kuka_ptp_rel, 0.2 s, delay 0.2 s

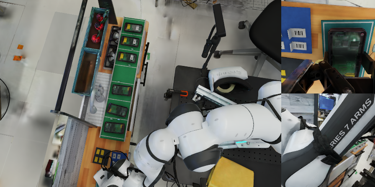R joints 19 69 15 -82 -45 153 57, 588 385 24, 16 0 -99, -13 99 -2, 59. Camera 455 201 1291, 5 -24 -97, -98 -19 0

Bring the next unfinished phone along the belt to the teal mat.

PTP_REL {A1 0.02, A2 -0.03, A3 -0.05, A4 -0.09, A5 -0.03, A6 0.07, A7 0.07}
GRIP(18.6)
